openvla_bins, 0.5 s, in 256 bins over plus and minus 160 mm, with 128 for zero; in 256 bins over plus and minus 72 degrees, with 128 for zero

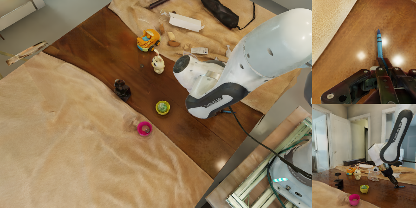R 272 25 970, 57 44 70, -15 88 -44, 6. Camera 896, -2 -46 -89

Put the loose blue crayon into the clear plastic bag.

122 100 101 132 128 137 0
